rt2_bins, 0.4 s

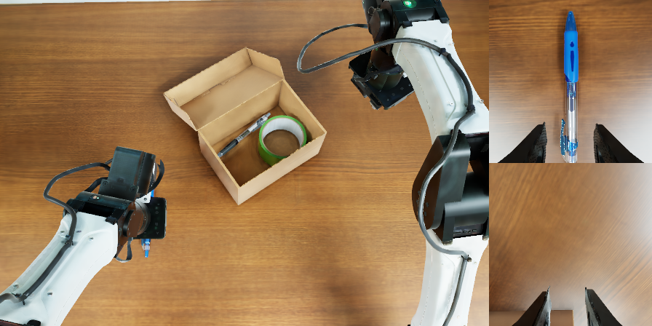R 456 -221 112, 5 -7 -100, -86 -51 -1, 23. L 260 193 55, 26 -1 -97, -2 -100 0, 31. Camera 30 33 916, 36 -2 -93, -3 -100 1

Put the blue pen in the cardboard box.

0 131 93 118 128 129 128 185 129 128 119 128 128 128 171
